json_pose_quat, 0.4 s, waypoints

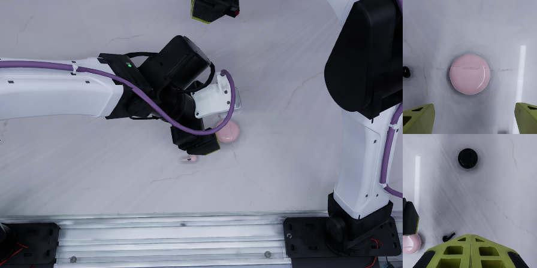R 364 -53 189, -2 49 -87, 100 1 -2, 0. L 206 -75 60, 8 -54 -84, -99 -16 2, 69. Camera -98 -51 706, 41 -1 -91, -2 -100 0
{"right": {"position": [0.364, -0.053, 0.189], "rotation": [0.185, -0.683, -0.685, -0.171], "gripper": 0.000}, "left": {"position": [0.206, -0.075, 0.060], "rotation": [0.191, 0.732, -0.618, 0.214], "gripper": 0.069}}

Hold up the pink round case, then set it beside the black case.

{"right": {"position": [0.364, -0.053, 0.188], "rotation": [0.184, -0.684, -0.685, -0.172]}, "left": {"position": [0.210, -0.083, 0.068], "rotation": [0.204, 0.721, -0.620, 0.232], "gripper": 0.070}}
